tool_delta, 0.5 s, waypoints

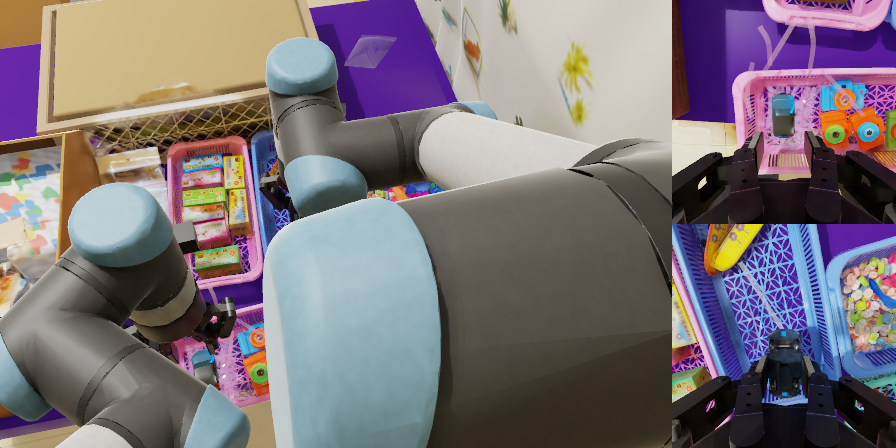R -40 726 479, 0 100 0, 100 1 -7, 29. L -181 700 266, 0 100 0, 96 0 27, 37. Camera 806, 0 84 54, 100 0 0

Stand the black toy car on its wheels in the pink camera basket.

R470484442562469499485 L526517442467523530543
